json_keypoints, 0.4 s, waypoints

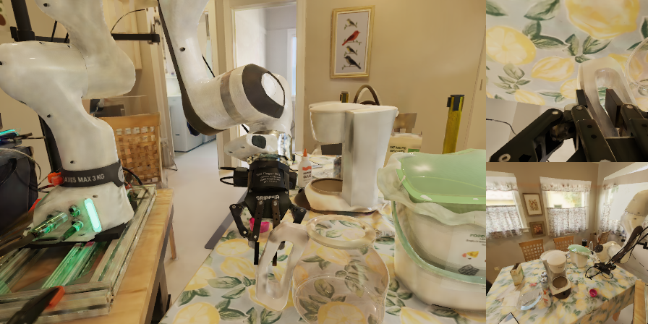R 341 -237 102, -18 -56 -81, 97 -22 -7, 26. Camera 260 -633 383, 12 96 -27, 99 -14 -4
{"arm": {"points": [362.1, -169.4, 198.9, 318.2, -231.7, 103.4, 363.0, -241.6, 100.3]}}

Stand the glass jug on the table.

{"arm": {"points": [364.1, -177.9, 175.0, 331.1, -241.6, 78.3, 350.5, -246.2, 76.7]}}
